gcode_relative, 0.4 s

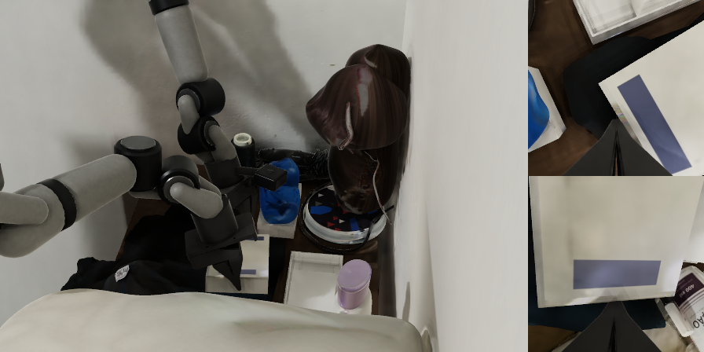R 447 -90 105, 29 -10 -95, 92 29 25, 0. L 432 97 48, 35 -28 -89, -41 -90 12, 0. Camera 597 -948 934, -10 80 -59, 99 13 0

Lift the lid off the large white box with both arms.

T1 G91 G1 X-2.4 Y-7.8 Z-6.0 A1.0 B0.4 C-2.2 S0.0
T2 G91 G1 X2.0 Y6.7 Z-0.3 A2.3 B0.3 C-2.1 S0.0
